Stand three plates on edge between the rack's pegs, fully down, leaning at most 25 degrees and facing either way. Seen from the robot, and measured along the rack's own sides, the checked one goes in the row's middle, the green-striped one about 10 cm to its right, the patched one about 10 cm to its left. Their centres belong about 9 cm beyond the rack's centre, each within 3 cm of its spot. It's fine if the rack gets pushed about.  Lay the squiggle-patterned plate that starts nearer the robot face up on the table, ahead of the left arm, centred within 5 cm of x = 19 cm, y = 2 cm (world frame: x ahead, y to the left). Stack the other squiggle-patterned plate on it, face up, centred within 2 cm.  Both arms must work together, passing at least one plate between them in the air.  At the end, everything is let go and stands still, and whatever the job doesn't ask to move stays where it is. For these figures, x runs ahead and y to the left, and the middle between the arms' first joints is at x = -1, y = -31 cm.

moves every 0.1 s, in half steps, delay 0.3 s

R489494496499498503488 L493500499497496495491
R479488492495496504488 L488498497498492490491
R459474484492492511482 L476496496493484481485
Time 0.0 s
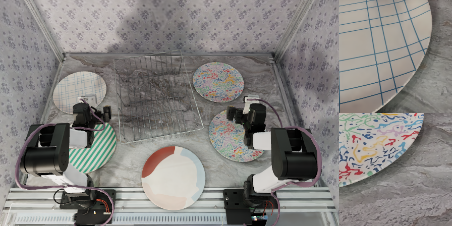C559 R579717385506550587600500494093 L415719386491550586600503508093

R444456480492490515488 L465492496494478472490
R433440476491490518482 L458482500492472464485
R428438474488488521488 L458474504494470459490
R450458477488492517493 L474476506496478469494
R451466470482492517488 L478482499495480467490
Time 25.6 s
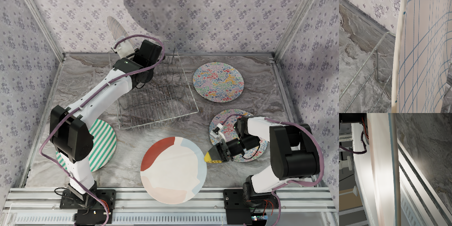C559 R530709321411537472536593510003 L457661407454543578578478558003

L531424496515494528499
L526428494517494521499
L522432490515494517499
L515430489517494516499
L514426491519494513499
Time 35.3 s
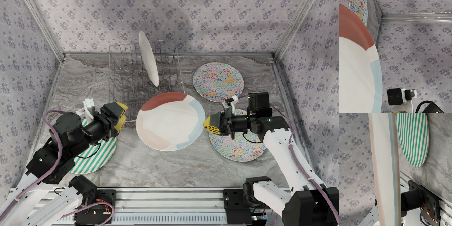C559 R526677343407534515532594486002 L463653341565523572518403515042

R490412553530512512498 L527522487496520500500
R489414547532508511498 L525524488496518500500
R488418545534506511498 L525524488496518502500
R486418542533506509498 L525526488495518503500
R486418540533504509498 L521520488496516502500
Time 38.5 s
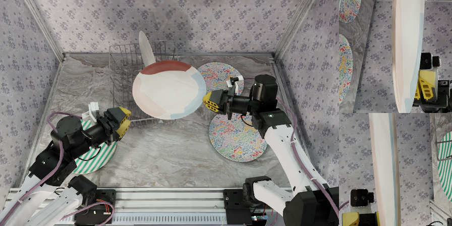C559 R524659356407520531519598491002 L467656339573522564516402515042

L532480540509494491496
L523484535507494492500
L508482523506492493460
L500480513506492493461
L494480507504492494483
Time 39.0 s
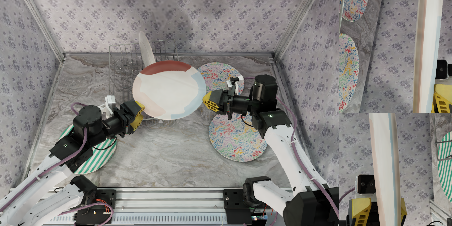C559 R524659356407520531519598492002 L476661347574525562519403517040

L494494505
L493496503
L493496503
L493496503
L493496503
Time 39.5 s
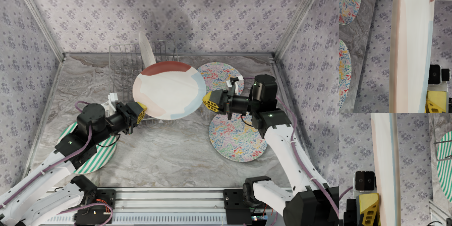C559 R524659356407521531519598491002 L478660349574522563516403516004

L494498505
L494498505
R502510499496502500538 L494480505507498497498
R502518499491502500538 L495462504512498492498
R506526499488504497525 L496448502516498488498
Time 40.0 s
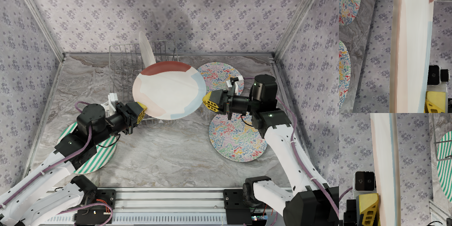C559 R524659356407521531519598491003 L478660349574522563515403516003

R508534498483504497500 L502424499522502481498
R523530493483506497500 L503420496524504480499
R539526488483504497500 L505418496524506480499
R556518483487504495500 L495412489526506485499
R563506475491502495500 L484404485529506491499
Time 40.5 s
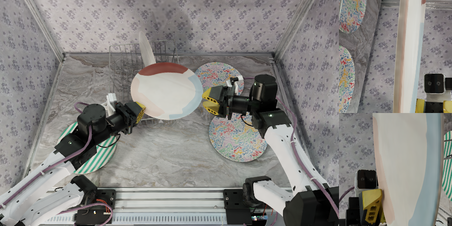C559 R524659356407521530519598491040 L477661350571524566517403517003

R554504468494498496500 L469396481532502503499
R545510463492496497500 L456392481533496513499
R524522467488494499500 L446400484529490524499
R510528473485496501500 L439414489523484531499
R501532479483496501500 L432432497520480537499
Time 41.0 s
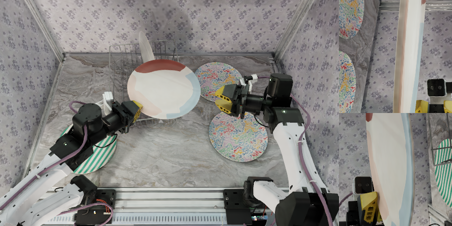C559 R535656356409521534520598491040 L474657349570523568521403512003

R500530487483498501500 L430446502514478540499
R502530490483500501500 L426454508511478541499
R503528492483500501500 L427454514509478542499
R503526492483502501500 L428454521507478543499
R502524495485502501500 L431460528505480544499
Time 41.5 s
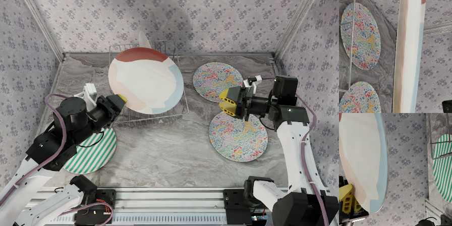C559 R537656353408521533520598494040 L462645348555530578542410506003

R502518495489502501500 L436464539503484545499
R501516497493500499500 L441464548503486545499
R502510499 L453464564504488547499
R501506502 L465466576506492546499
L481466558508496532499
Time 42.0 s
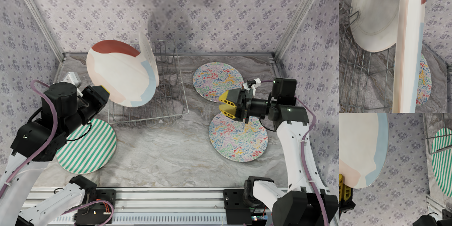C559 R537658352408523531520597488040 L449641352533543584564425514003

L486470564511496528499
L489466570513496527499
L489458571516496524499
L494462585514494524499
L497462592516494525499
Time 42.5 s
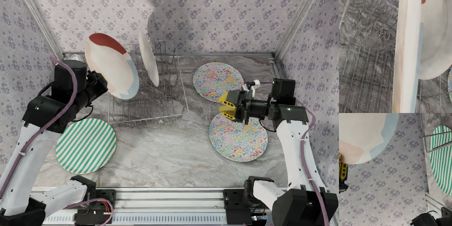C559 R537660352408524531520597486040 L442644366511556582584451522003

L499456591519494522499
L501458597518492525499
L503456600519492526499
L504452598520494524499
L505460599518494525499
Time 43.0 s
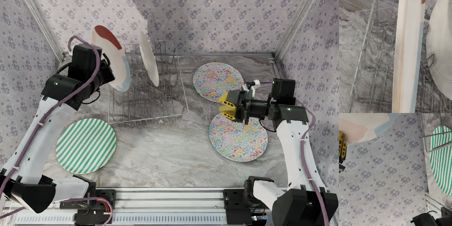C559 R537660352408524531520597486040 L442647378497560580592471525003

L508464596518496525499
L509464595517496523499
L507464572518496514499
L509462562518498509499
L508462554517500508499
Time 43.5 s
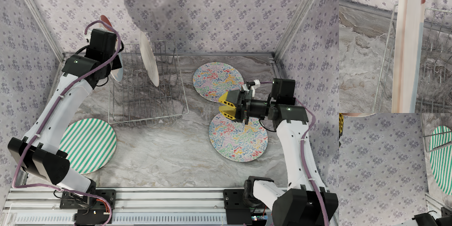C559 R537660352408524531520597486040 L442649395481559578596495528003

L509462557518500505499
L510468555516500506499
L510472549515500504499
L508470545516498501499
L507466543517498499499
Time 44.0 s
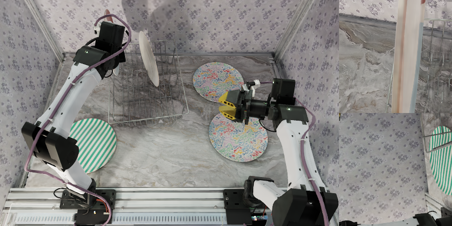C559 R537660352408524531520597486040 L442650404474557578596507526003

L507464543519498498499
L507466543516498497499
L507468539516498497499
L507468534517498494499
L503472525514498493499
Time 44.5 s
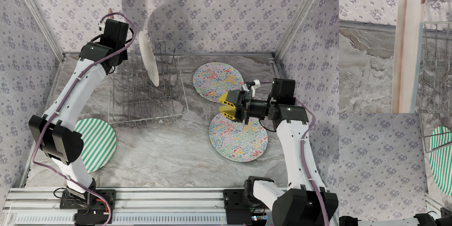C559 R537660352408524531520597486040 L443651408472556578596514525003

L502470523516498492499
L504470522516496492499
L505470524515496491499
L504472522515496491499
L503478516514498491499
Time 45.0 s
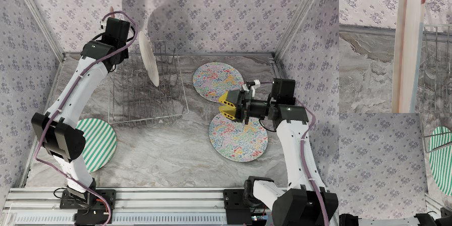C559 R537660352408524531520597486040 L443651410471556578596516524003

L504488509508498494499
L502494504505498496499
hold
hold
hold
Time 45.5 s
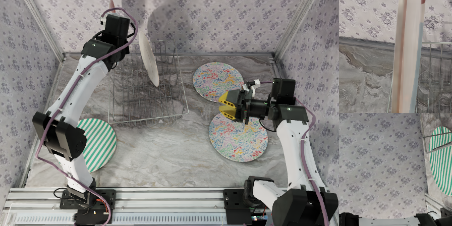C559 R537660352408524531520597486040 L444647413472551581596512526003

hold
R494500510505500496500 L499500498497498499499
R489502519509498491500 L500498500496496497499
R477506535518496483500 L498518501493496494499
R467508547525494477500 L497546499487496495499
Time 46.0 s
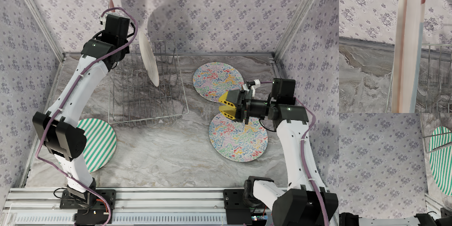C559 R537660352408524531520597486040 L444647413472551581596510526003

R457512558535494470500 L496578495479496499499
R456512565540496468500 L496602497476498500499
R454512570546498465500 L495604498475500503499
R453512575548498466500 L496588502478502501499
R450512577550500465500 L497564504486502498499
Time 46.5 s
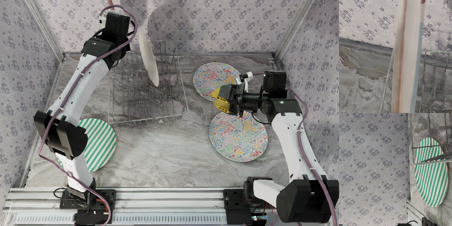C559 R532661359410531530532595497040 L445647414472551581595505529003

R448512577551500467500 L499552503489502496499
R445512577553500466505 L501554502489504496499
R444510577553502466505 L503556501488504497499
R444510577555502467500 L499566503487504495499
R441510576555502467500 L495572503488504493499
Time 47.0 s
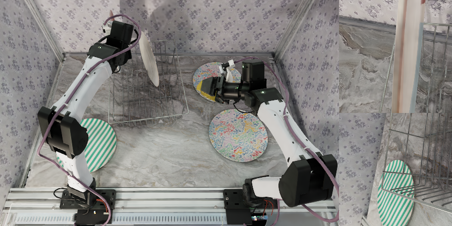C559 R522666372416541535549584521041 L444658414470557576595510530003

R441508576555502467500 L492586502486504489499
R438508575555502467500 L491590500486504489499
R438506575555502467500 L494588496488504488499
R437506574556504469500 L494582496490504487499
R438506571554504470500 L493572494491504491499
